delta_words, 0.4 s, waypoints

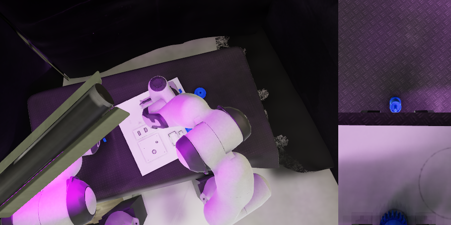R -43 1228 322, 0 100 0, 90 0 44, 32. L -346 1192 176, -1 100 1, 90 0 44, 27. Camera 1257, 0 98 21, 100 0 0

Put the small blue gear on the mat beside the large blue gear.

R tipaway 0 open 1 L right 5 up 9 near 10 tipnear 1 ccw 1 tipright 1 open 2
